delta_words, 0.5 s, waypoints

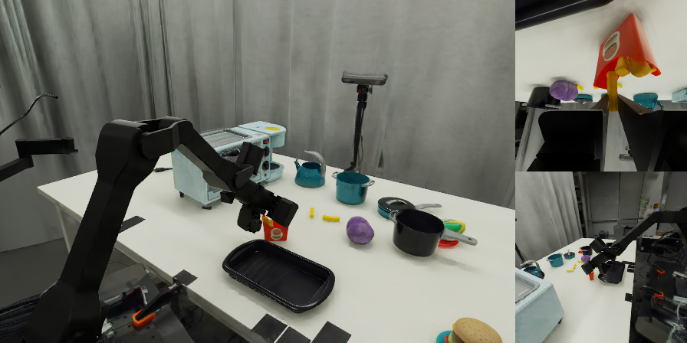R 66 399 737, 61 62 49, -63 1 78, 8. Camera 491, 0 36 93, 100 0 0

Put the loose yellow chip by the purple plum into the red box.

R left 1 down 11 tipaway 0 close 8
